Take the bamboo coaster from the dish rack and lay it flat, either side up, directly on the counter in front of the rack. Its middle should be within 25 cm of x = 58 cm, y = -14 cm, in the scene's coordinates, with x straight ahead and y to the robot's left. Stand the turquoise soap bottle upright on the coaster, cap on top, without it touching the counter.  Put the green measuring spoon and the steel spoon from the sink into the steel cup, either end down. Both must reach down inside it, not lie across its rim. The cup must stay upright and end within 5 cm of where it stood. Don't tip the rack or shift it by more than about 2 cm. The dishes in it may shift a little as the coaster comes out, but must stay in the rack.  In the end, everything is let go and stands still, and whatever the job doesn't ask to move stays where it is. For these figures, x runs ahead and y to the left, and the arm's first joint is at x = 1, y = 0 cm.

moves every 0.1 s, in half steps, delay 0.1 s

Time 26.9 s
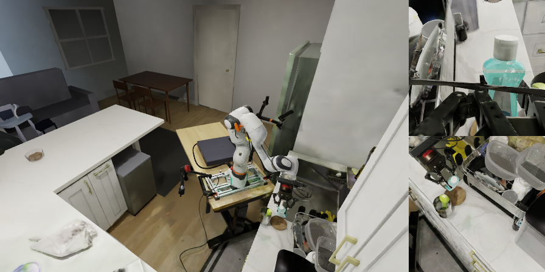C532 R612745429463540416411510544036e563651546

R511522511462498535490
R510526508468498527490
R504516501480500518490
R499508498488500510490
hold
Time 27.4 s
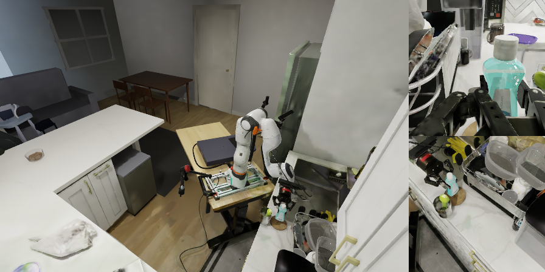C532 R614750431459510409409500541036e583651539

hold
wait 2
R501506498
R503514495
R503522495
R501522496
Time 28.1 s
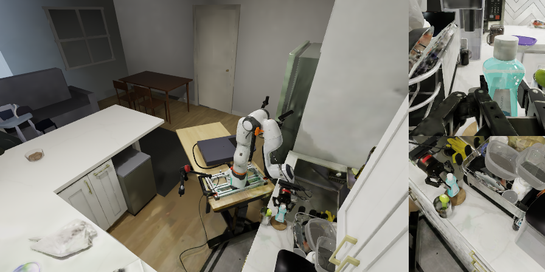C532 R614753430459509409409500542036e586651538

R501518498
R501510498
R502510499
R502514499
R502516499
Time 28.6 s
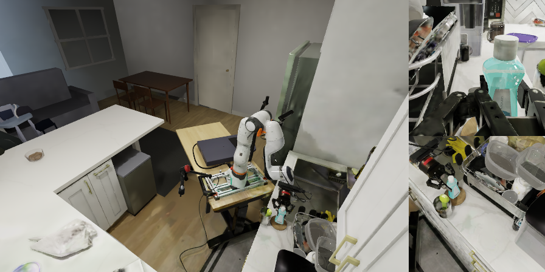C532 R614755430459509409409500542036e590652537

R502510499
R502504499
R500504500500500500528
R500504500500500500528
R500504500500500500528
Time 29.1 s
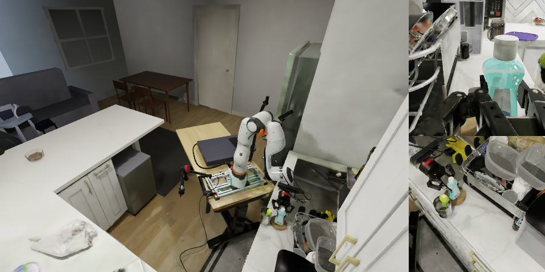C532 R614757430459509409409500541040e592653536

R502502499500500500521
R502502499500500500512
hold
hold
hold
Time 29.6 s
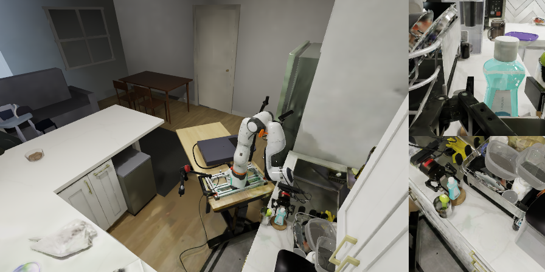C532 R614758430459508409409500541064e592653536

hold
R505498509
R508496521
R519490545
R523484562
R533472574
R536466577
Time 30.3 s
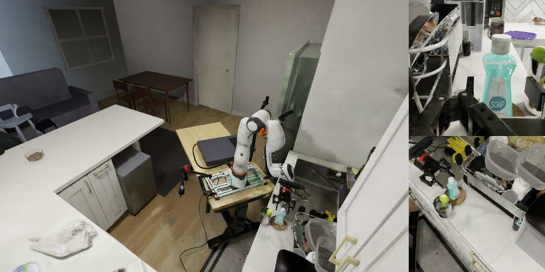C532 R620755441459509409409500541064e591652540

R555472586500502500493
R572482594501502502493
R588504594499502502489
R592522586498502501495
R590542579501502496492
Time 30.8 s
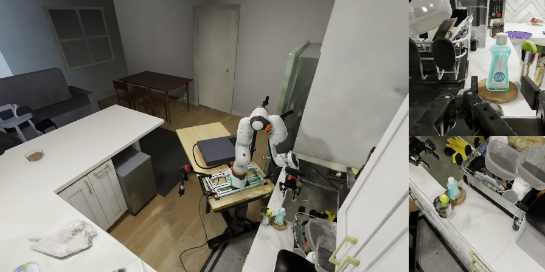C532 R639753465459509409409500541051e596653546

R590546577504504493500
R584548572513508480492
R583554568518510468500
R578556564524512460494
R571558561524516458500e520512488
